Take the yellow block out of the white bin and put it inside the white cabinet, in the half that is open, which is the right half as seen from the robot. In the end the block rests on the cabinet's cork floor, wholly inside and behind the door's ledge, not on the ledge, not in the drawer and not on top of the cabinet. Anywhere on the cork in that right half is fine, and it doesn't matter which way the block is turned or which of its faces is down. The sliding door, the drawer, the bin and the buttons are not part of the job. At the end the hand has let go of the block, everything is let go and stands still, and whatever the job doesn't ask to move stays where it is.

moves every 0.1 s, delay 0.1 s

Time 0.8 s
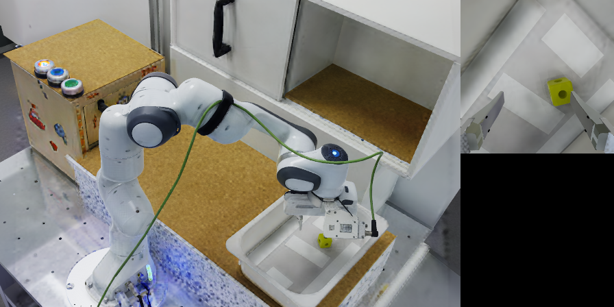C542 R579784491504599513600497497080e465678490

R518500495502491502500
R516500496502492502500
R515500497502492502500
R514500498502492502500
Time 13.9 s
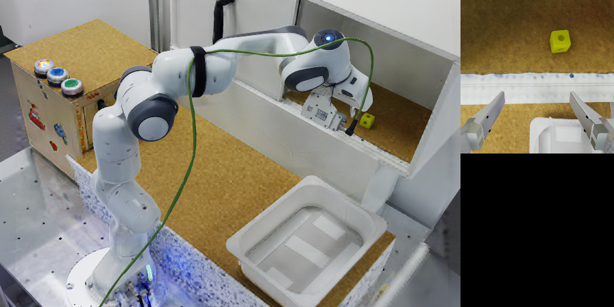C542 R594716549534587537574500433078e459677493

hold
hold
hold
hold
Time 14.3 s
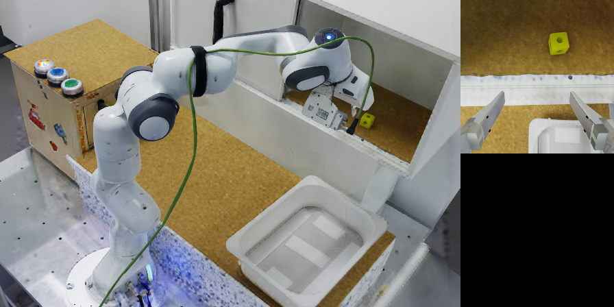C542 R595715549534587537574500432078e459677494

done
